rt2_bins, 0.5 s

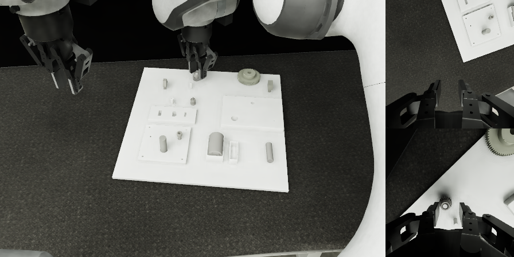R 691 -55 45, -3 -1 -100, -82 -58 3, 32. L 420 200 257, 0 0 -100, -51 -86 0, 27. Camera -124 14 706, 67 -4 -74, -8 -100 -1

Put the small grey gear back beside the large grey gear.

0 128 128 129 129 127 128 160 128 128 128 128 128 128 173
